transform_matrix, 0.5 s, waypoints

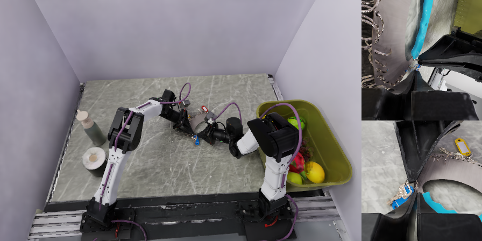R 353 -85 35, 48 83 -28, 86 -51 -1, 2. L 372 -49 34, -24 -85 -47, -13 -45 88, 2. Camera -141 19 881, 57 -2 -82, -6 -100 -2
right matrix: 0.148 0.863 0.484 0.353 0.239 -0.506 0.829 -0.085 0.960 -0.007 -0.281 0.035; gripper: 0.002
left matrix: 0.961 -0.132 -0.244 0.372 -0.278 -0.455 -0.846 -0.049 0.001 0.881 -0.474 0.034; gripper: 0.002

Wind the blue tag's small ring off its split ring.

right matrix: 0.167 0.858 0.485 0.353 0.246 -0.513 0.822 -0.087 0.955 -0.018 -0.297 0.030; gripper: 0.000
left matrix: 0.962 -0.157 -0.224 0.375 -0.272 -0.468 -0.841 -0.055 0.027 0.870 -0.492 0.030; gripper: 0.000
